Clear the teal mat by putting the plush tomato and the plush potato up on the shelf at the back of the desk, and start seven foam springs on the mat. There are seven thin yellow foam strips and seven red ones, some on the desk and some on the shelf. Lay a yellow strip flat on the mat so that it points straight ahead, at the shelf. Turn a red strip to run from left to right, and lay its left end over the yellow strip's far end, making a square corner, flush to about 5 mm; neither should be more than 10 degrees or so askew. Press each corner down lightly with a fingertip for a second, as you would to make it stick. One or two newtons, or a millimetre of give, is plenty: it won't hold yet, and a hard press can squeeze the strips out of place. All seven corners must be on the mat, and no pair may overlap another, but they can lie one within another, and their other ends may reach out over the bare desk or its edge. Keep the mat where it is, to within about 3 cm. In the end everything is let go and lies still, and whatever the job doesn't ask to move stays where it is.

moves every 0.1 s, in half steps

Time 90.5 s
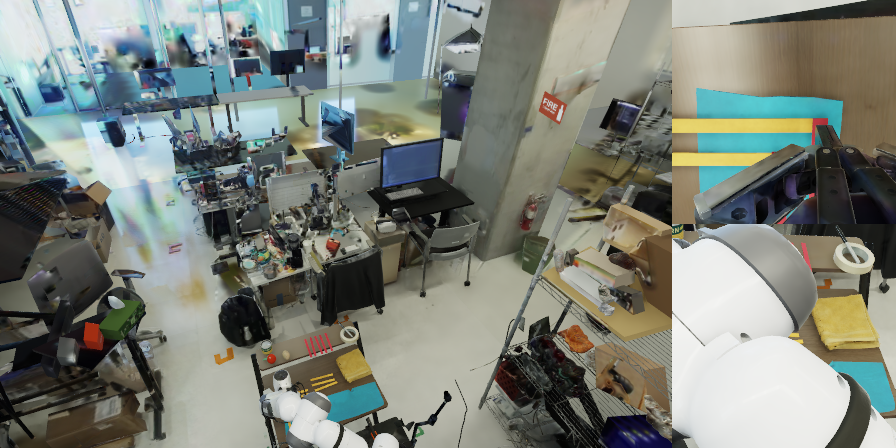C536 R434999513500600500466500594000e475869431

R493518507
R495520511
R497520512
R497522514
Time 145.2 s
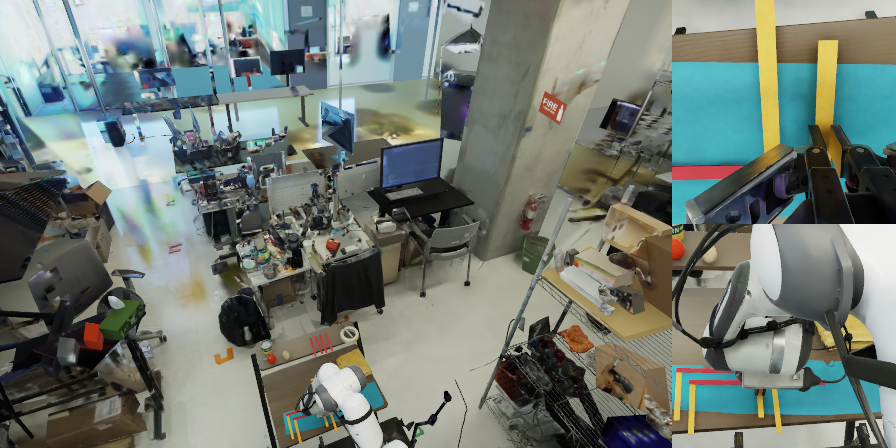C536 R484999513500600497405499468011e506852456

R516502500506496499490
R514500503506496501490
R514498503506496501490
R515494505506496501490
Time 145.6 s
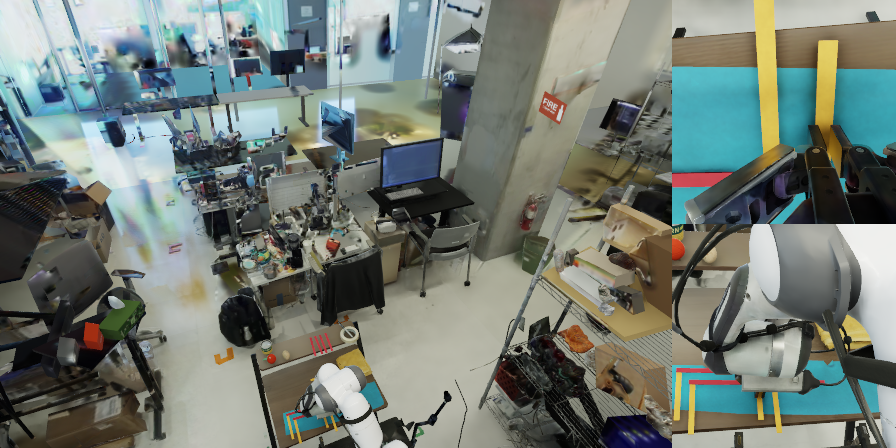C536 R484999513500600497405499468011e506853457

R515492505506496501490
R515490505506496499490
R515490505504496500490
R516490500
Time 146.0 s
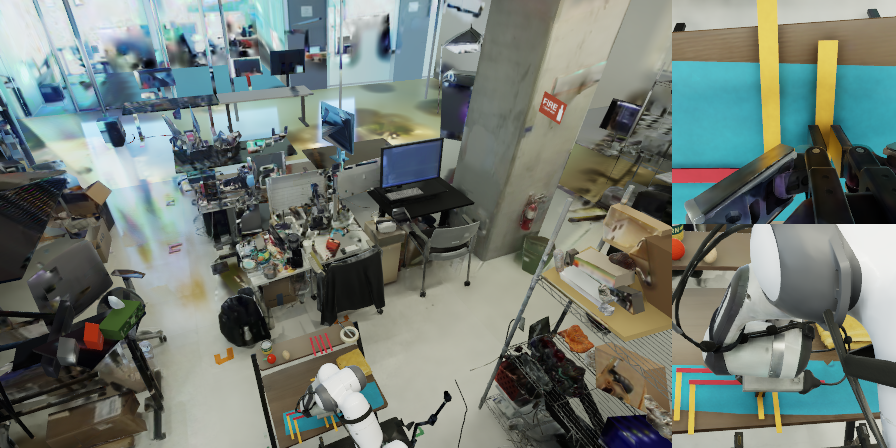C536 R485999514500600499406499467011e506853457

R516490498
R512490497
R506490497
R502490496
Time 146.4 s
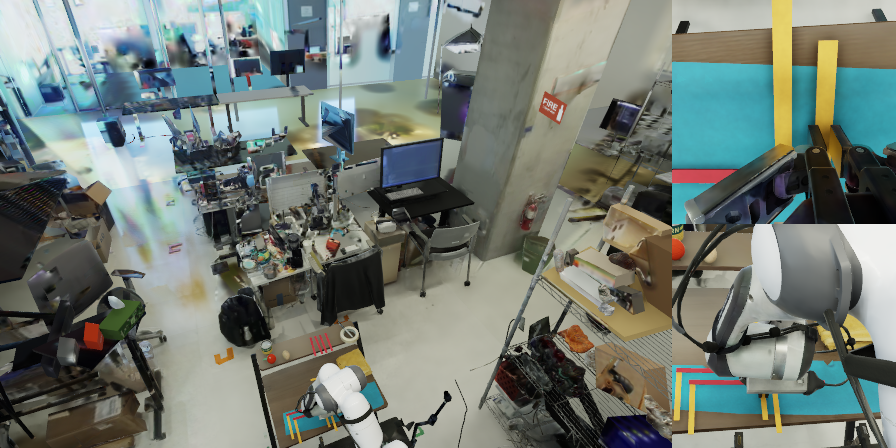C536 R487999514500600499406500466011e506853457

R498490496
R498492496
R498496496
hold
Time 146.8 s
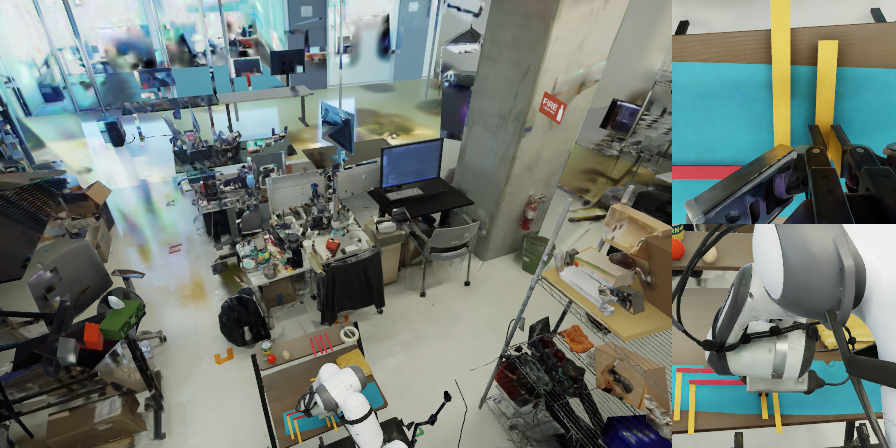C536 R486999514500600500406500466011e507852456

hold
hold
hold
hold
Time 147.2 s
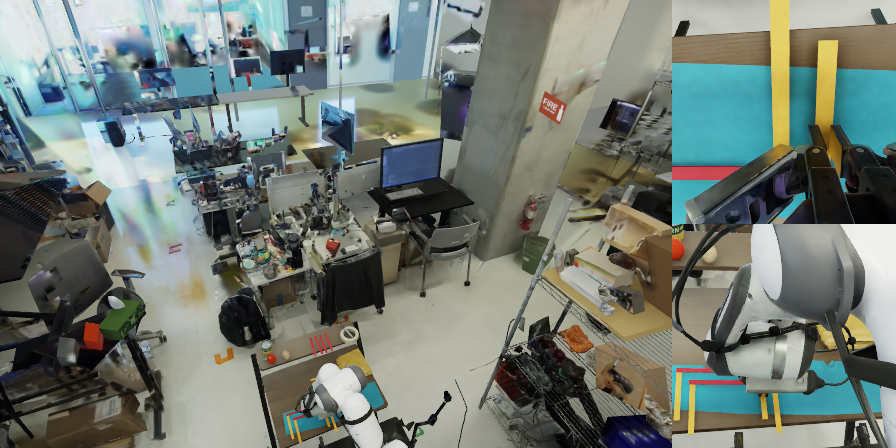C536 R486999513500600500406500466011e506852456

R500502502500500500514
R500502500500500500509
R500498500500500500509
R500492500
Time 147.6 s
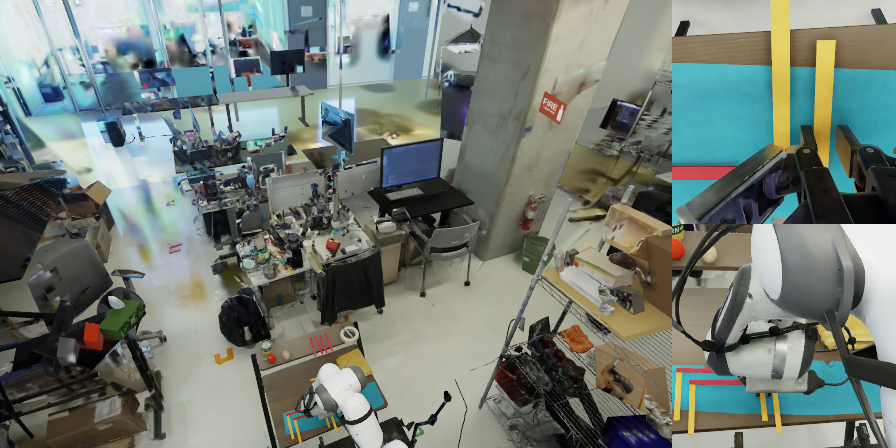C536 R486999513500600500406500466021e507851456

R499472506
R497452510
R490426539502502502500
R482408564504502504500
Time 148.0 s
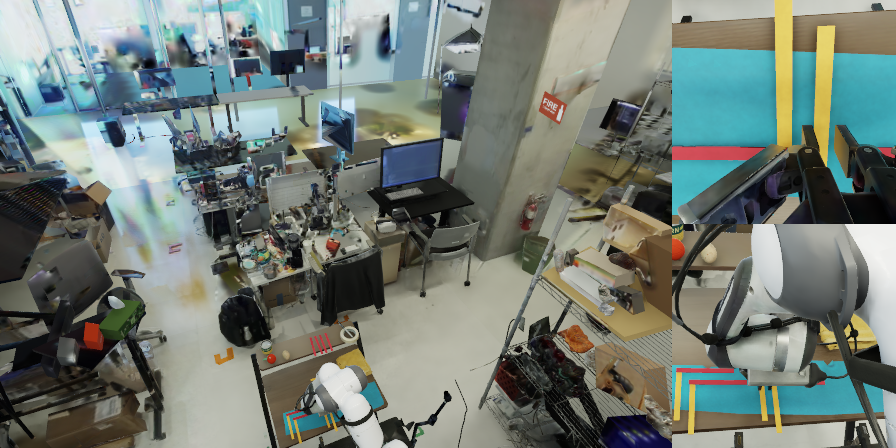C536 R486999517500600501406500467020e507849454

R480410580506502503500
R479422589508502503500
R479438591508500501500
R485464568506500499500
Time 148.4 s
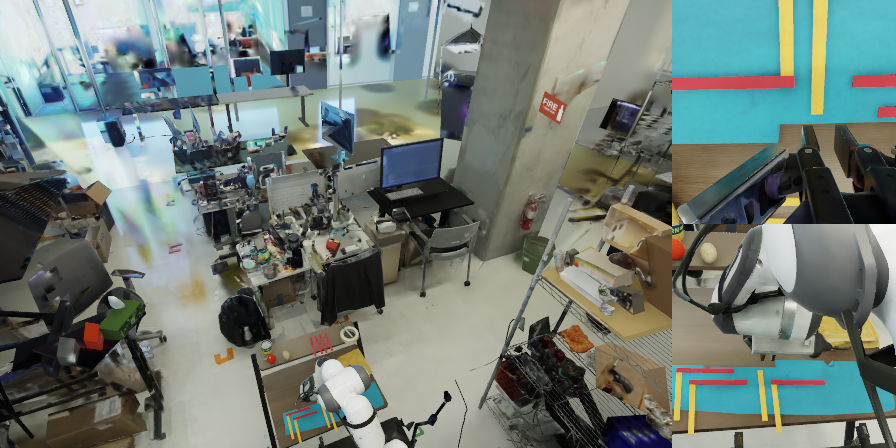C536 R483994529496600506405499468020e509844451

R485470570506500499509
R484470576508502499509
R481466588508502499507
R485474574506502497500
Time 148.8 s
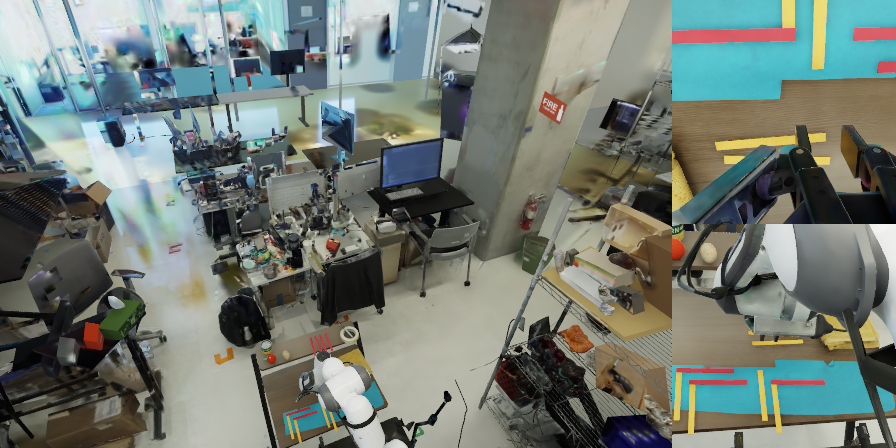C536 R481989537495599510405498468029e510844452

R484476578506502497500
R484478584508502499500
R482476594510502499500
R486484582508502497500
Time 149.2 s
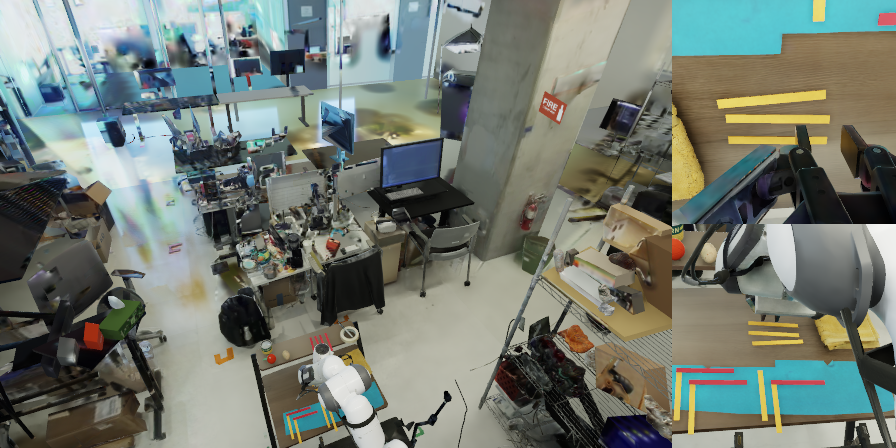C536 R478982548493599515405498468029e510845452

R489486586506504497500
R487484590506504497500
R484480600508504499500
R489488586508504497500
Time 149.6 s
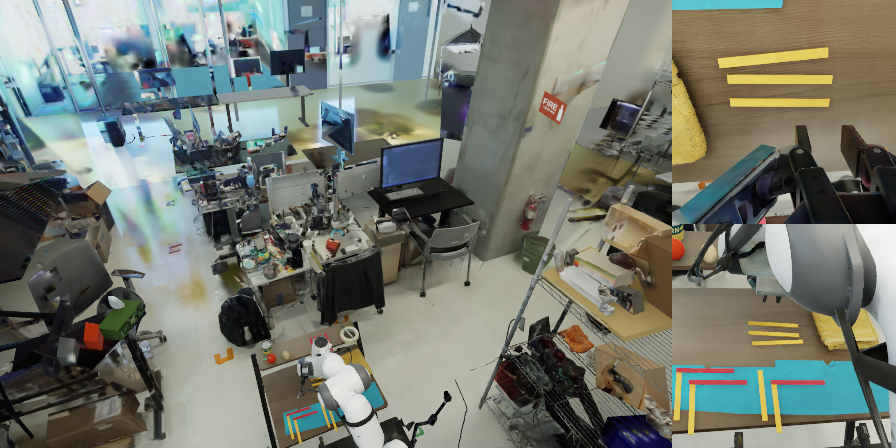C536 R475976559492598519405498469029e510847454

R487490590508504497500
R485492594508504497500
R483490604508504499500
R487496588506504499500
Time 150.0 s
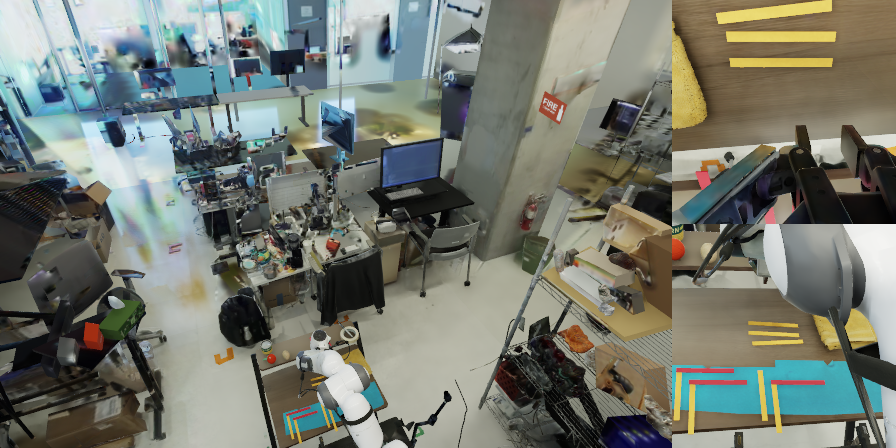C536 R473972569491597523405498470029e509851457

R487502594508504497500
R484506598508504499500
R481508609510504499500
R485512592508504497500
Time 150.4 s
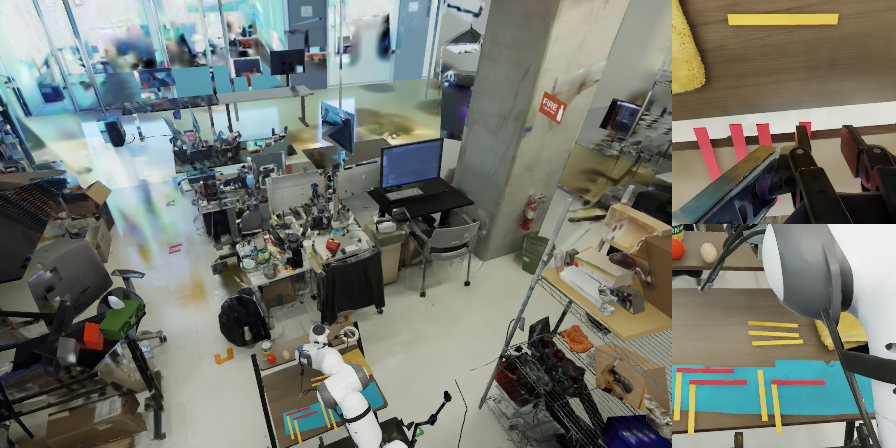C536 R470969580490596528405498470029e508857461

R484522596508504497500
R482530598508504499500
R482534600508504499500
R487534586506504497500
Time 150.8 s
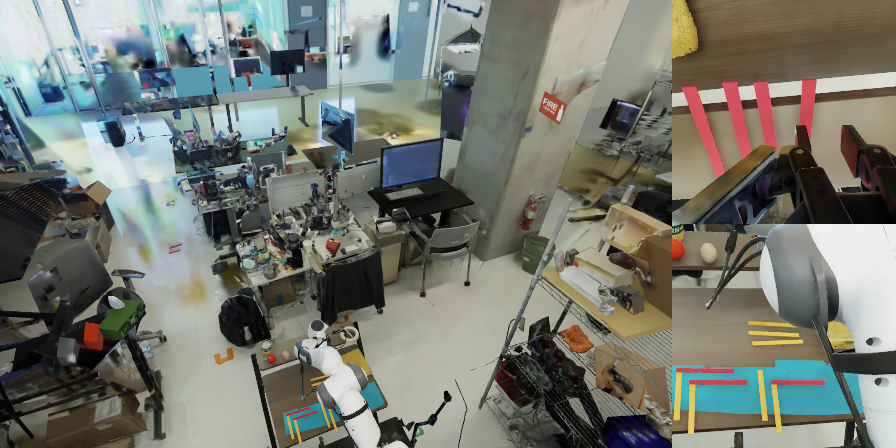C536 R467969591489594531404499471029e508866466

R489546571
R492550559
R495552549
R500546540
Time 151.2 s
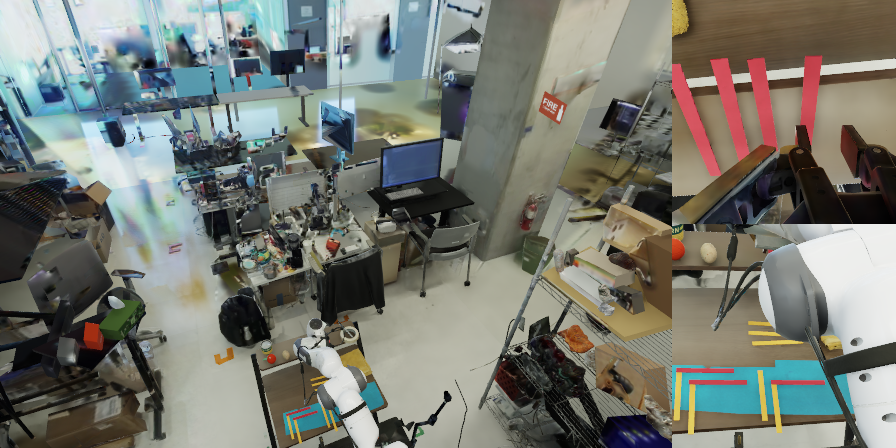C536 R465973597489594532404499471029e508875469

R503542532
R506538523
R508536519
R508534515
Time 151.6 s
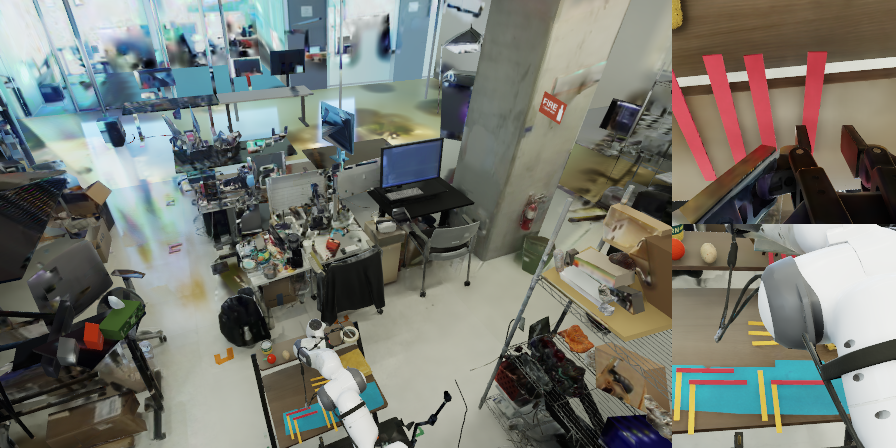C536 R464977599489594532404499471029e508880471

R509532513
R509530511
R511528511
R511526511
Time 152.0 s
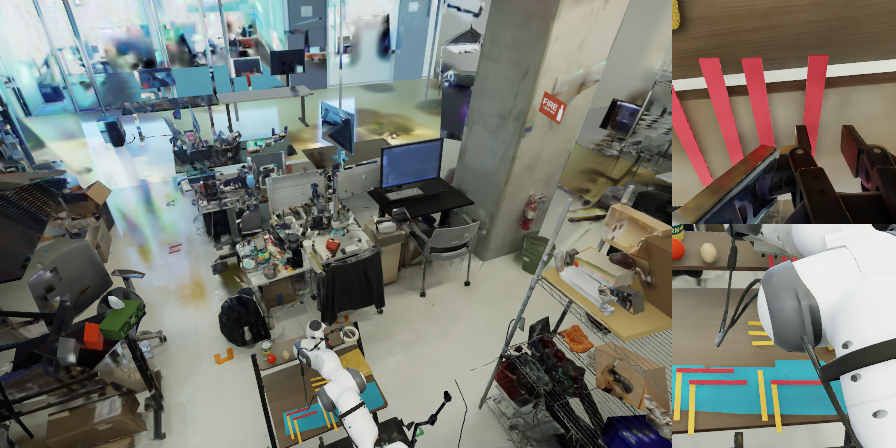C536 R464978599489594532404499471029e508882471

R511526511
R509526511
R509526511
R509526511
